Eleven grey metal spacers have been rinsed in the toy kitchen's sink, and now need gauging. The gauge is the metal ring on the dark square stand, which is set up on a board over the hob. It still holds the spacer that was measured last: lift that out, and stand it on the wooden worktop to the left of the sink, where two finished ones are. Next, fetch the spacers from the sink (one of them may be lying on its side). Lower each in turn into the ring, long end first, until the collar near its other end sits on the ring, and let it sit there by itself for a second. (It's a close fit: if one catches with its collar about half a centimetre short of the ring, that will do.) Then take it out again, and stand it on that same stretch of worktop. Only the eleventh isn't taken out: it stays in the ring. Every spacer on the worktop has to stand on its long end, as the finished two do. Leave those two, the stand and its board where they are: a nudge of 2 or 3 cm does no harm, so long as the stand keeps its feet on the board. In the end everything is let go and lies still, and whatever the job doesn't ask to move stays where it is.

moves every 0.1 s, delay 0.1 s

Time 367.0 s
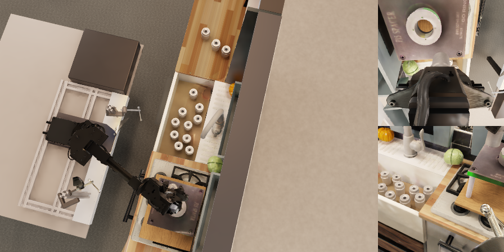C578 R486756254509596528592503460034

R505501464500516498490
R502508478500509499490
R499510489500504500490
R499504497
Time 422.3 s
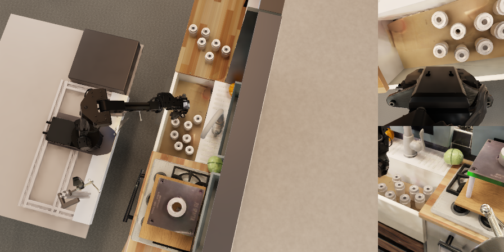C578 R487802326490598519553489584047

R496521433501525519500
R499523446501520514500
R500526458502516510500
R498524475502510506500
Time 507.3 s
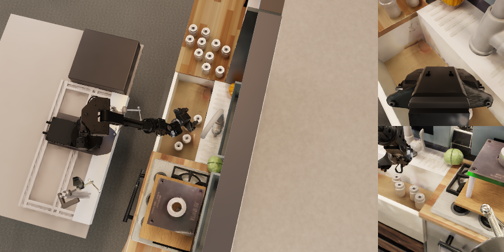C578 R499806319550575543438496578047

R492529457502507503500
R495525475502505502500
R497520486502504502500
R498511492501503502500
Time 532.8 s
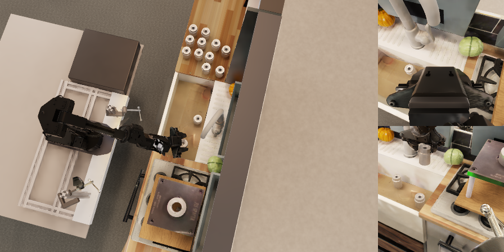C578 R494778294562578508493496600034

R494447439497531494490
R493451434496530495490
R491456431496529496490
R490467430497526496490
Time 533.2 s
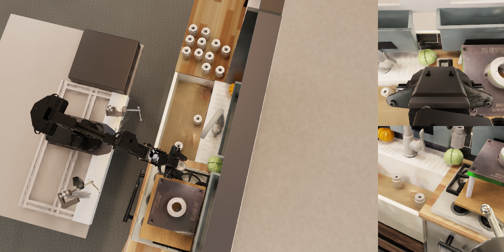C578 R492759269561576477536500593034

R490478430498523496490
R490493440499518498490
R491502450499514499490
R494510471499509499490
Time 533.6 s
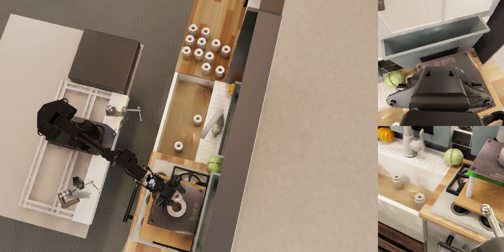C578 R489755249555575464555500584034

R498510485499506498490
R499505495499503498490
R498502497
R499497497
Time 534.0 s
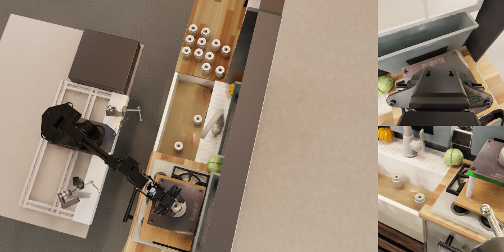C578 R489759244553575460560500580034

R499497498
R499497498
R499497498
R499498498
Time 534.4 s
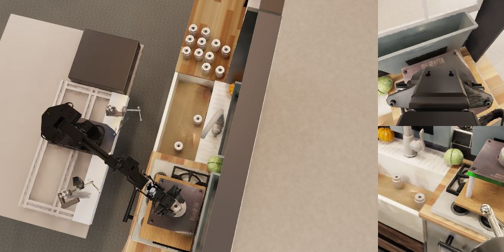C578 R489759244553574460560500580034

R499497499
R499498499
R499498499
hold
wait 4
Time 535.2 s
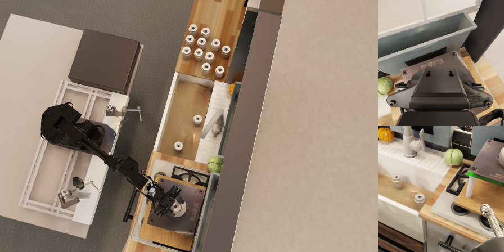C578 R489758244553574459560500580034

hold
R500504499
R499508498499500501490
R499511499500500502490
R499513500
R499515502502500503490
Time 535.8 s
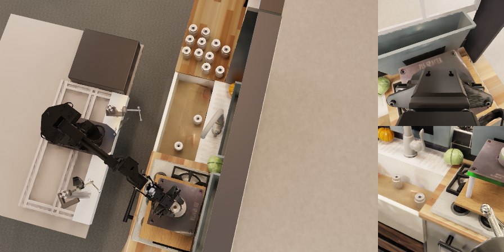C578 R488760243553573458561502580034

R499518502503500504490
R499518501503500504490
R499520502502500504490
R498523502502500503490
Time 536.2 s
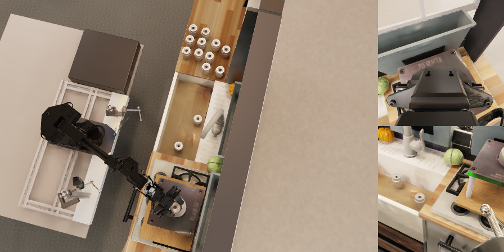C578 R488761243554572457562502579034

R497528503503499504490
R497530504504499506490
R496533505505499506490
R495531505505499507490
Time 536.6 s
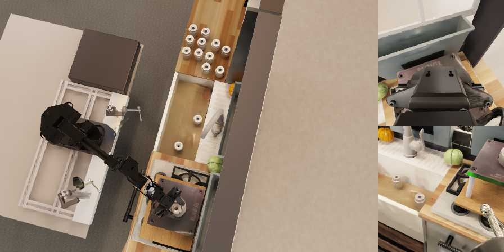C578 R489761242557568454561502579034

R494530505506500508490
R494530506506500508490
R495530506506499508490
R494530505506499508490
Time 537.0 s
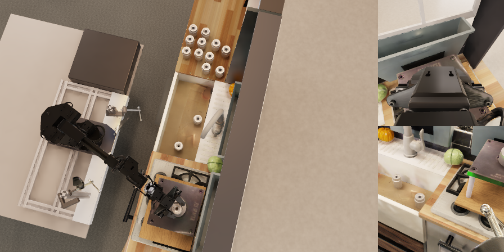C578 R489761242558567453561502579034

R494529505507500508490
R494530505507500509490
R494530505507500509490
R495526505506500507490
R495526505506500507490
R495526505506500508490
R495526505505500508490
R495526505506500507490
R495526505506499508490
R495526505506499508490
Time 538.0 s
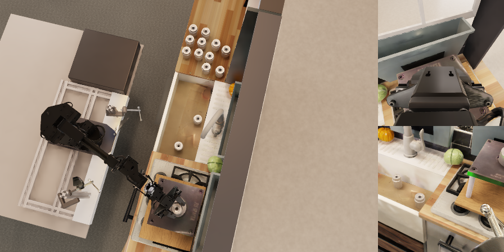C578 R489761242558567453561502579034

R495526505506500507490
R495526505506500507490
R495526505506500508490
R500500500500500500490
hold
R499507501
R499508501
R501492501500500500490
R503476501499499498490
R500478502503499503490
R499484503507499506490
R502487500504499502490
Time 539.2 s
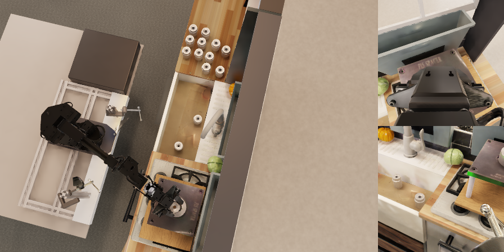C578 R488760243552575458561501579034

R503493498
R502494498
R502493498
R502493499
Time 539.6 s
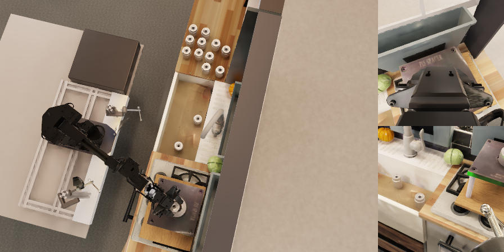C578 R488760243550577461561500579034

R502493499
R502493499
R503492499498500497490
R502493499
R501494500
R501496500
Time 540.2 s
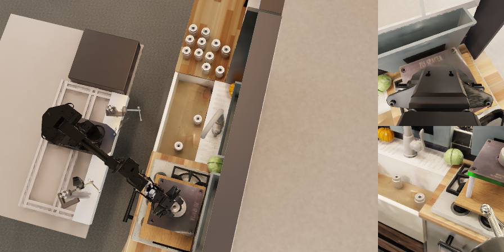C578 R488759243551576460561500579034

R501496500
R501496500
R501497500
R500498500
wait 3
